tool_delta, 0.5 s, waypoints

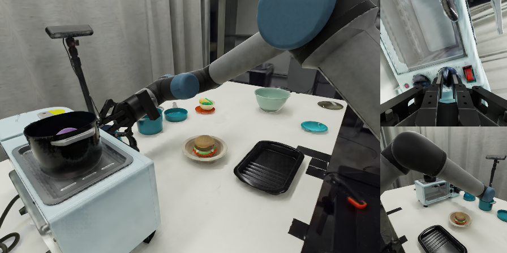R -266 293 540, -66 24 -72, -38 -93 3, 15. Camera 442, -1 46 89, 100 3 0

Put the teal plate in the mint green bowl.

R500501499499500499530
